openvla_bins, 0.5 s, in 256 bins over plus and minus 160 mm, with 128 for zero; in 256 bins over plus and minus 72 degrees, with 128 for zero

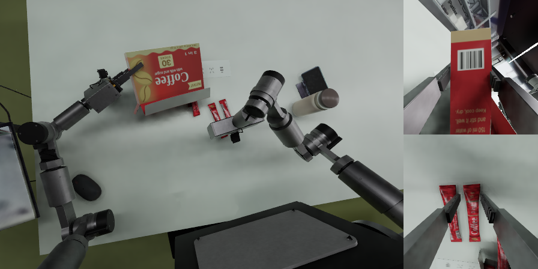R 88 -11 722, -11 15 98, -94 30 -15, 35. L -200 -211 579, 72 -67 19, 52 32 -79, 45. Base. Camera 723, 13 -9 -99

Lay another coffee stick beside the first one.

129 127 117 128 128 128 182 128 128 128 128 128 128 107 128 128 128
